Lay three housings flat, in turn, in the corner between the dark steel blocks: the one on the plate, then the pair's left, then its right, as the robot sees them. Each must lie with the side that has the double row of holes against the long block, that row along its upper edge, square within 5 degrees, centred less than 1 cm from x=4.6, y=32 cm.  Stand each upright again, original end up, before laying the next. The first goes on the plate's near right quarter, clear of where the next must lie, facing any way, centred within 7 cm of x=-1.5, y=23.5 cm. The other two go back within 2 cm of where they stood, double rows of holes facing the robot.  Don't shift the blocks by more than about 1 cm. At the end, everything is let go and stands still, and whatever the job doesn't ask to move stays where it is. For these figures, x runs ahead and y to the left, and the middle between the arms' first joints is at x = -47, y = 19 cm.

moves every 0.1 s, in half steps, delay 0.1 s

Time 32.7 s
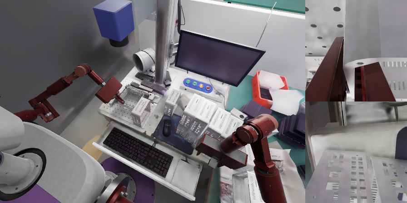C554 R567666285497600500414497552092e606641221 L455683380562571467546500589003e333664366

L500502504500500500518
L500500502500500500518
L500500500500500500508
hold
hold
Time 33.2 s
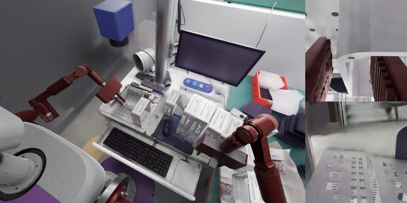C554 R567666285497600500414497552092e606641221 L455683380562571467546501589020e333663366

hold
L483482510
L468464517
L477476512
L494492503
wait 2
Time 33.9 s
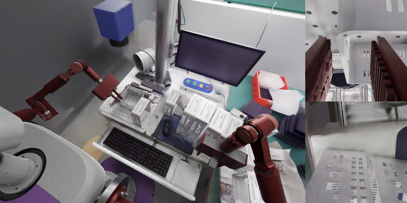C554 R567666285497600500414497552092e606641221 L450679383563571468545500589020e331662367

hold
L506506495
L511512493500498500500
L513514493
L513514493
L513514493
L511512493498498500500
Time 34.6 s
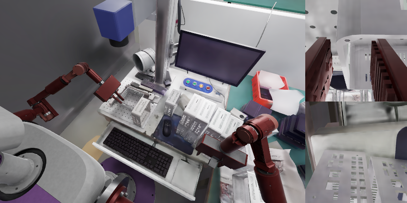C554 R567666285497600500414497552092e606641221 L453681381563571468545500589020e332663366

L508508495
L504506498
L502502500500500500480
L502500500500500500480
hold
